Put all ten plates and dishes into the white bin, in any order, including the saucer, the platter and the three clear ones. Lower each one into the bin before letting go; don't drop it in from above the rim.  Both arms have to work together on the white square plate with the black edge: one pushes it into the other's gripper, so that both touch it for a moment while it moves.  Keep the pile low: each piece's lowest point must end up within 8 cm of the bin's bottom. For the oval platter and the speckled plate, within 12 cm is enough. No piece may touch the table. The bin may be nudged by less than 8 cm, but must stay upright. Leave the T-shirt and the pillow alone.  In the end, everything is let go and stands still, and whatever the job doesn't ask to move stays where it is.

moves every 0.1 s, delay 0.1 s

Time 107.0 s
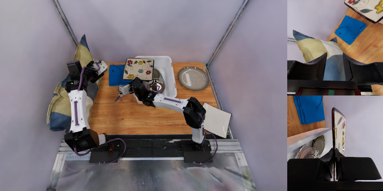C560 R493685396460530587497405532006 L432659391530544584560560447044

R530514510496497506494
R530520510495497506494
R529524511494497506494
R526526511493497507494
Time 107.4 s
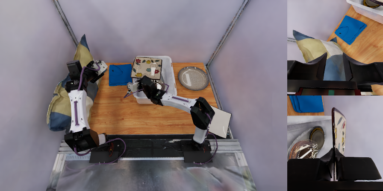C560 R507686400462531587501406534006 L432659391530544584560560447044

R522534511491497506494
R518540511490497506494
R512543510489497506494
R503550509488497506494
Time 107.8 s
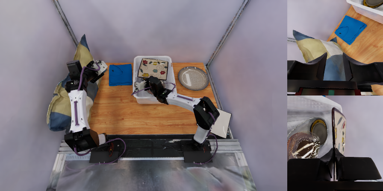C560 R517692404464535587503408539006 L432659391530544584560560447044

R497556508486498505494
R492560508486498504494
R487566507484498502494
R485570507483498501494
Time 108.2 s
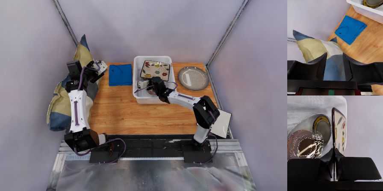C560 R520699406465540585508411545006 L432659391530544584560560447044

R486560507484498501494
R487547507486497502494
R489534507488497503508
R490528508489498503500
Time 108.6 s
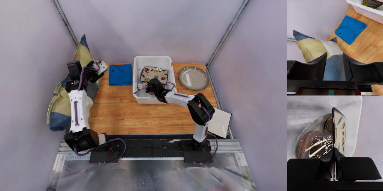C560 R519709407465548581507416553006 L432659391530544584560560447044

R491530508489498502514
R491537505487497501500
R492543503486497500510
R494554500483497499500
